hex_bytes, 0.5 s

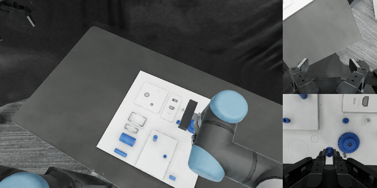R 196 689 166, 0 100 0, 44 0 90, 14. L -344 403 388, 0 100 -1, -83 -1 -56, 85. Camera 766, 0 90 43, 100 0 0

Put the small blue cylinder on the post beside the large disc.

7D4840806800800800FFF800800800800800800016
